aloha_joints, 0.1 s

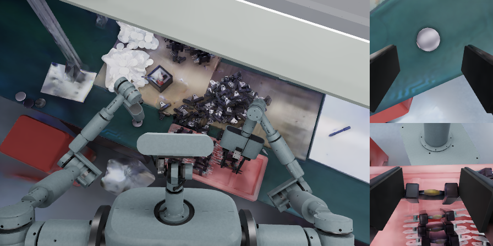R joints -29 84 -125 105 59 -127 83, 274 -215 128, -60 23 -77, 36 93 0, 59. L joints -162 -91 132 -92 -17 112 4, 505 207 112, 0 0 -100, -77 -64 0, 66. Camera 44 -17 1339, 33 0 -94, 2 -100 1
[-2.831, -1.597, 2.301, -1.608, -0.305, 1.960, 0.076, 0.75, -0.502, 1.465, -2.177, 1.828, 1.025, -2.217, 1.443, 0.67]

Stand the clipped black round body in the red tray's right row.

[-2.829, -1.591, 2.298, -1.607, -0.307, 1.959, 0.079, 0.75, -0.502, 1.465, -2.177, 1.828, 1.025, -2.217, 1.443, 0.64]
